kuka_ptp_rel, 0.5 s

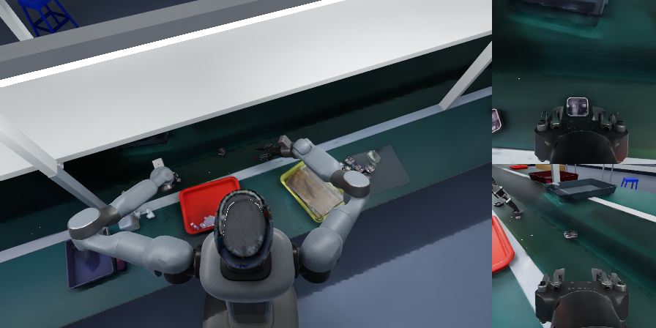R joints 9 55 -64 60 59 -3 -39, 639 -41 63, 27 77 -58, 94 -34 0, 51. L joints -10 -19 65 -100 -128 16 -52, 509 418 30, 42 18 -89, 40 -92 1, 57. Camera -168 -18 1362, 50 2 -87, 0 -100 -2

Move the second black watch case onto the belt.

R: GRIP(52.0)
L: PTP_REL {A1 0.66, A2 -0.93, A3 0.36, A4 1.46, A5 0.54, A6 -0.42, A7 0.99}
L: GRIP(57.9)
